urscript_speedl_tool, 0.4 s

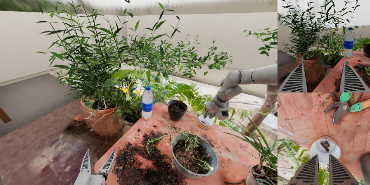R 506 598 595, 13 94 32, -99 11 7, 32. L -184 549 308, 0 14 99, 100 0 0, 119. Base. Camera 685, 0 54 84, 100 0 0

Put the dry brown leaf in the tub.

speedl(in_tool([-0.018, -0.015, 0.001, 0.03, -0.04, 0.14]), a=5) # right
rq_move(184) # right
speedl(in_tool([0.000, 0.000, 0.000, 0.00, 0.00, 0.00]), a=5) # left
rq_move(2) # left
set_base([0.000, 0.000, 0.000])
